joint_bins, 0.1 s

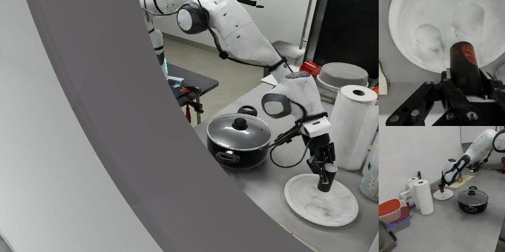R joints -4 71 -1 -64 -1 165 2, 861 -67 103, 49 -4 -87, 9 100 0, 41. Camera 1006 -903 781, -54 63 -56, 76 65 0

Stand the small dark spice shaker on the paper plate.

128 128 129 128 127 128 129 4
